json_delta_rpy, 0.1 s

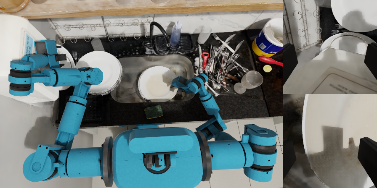R 435 -209 96, 15 31 -94, 41 85 34, 63. L 461 401 559, 56 0 -83, -83 -1 -56, 72. Camera 19 47 1321, 30 -1 -95, -5 -100 0

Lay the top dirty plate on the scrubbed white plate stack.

{"right": {"position": {"x": 1.9, "y": 2.9, "z": -10.3}, "grip": 0.87}}
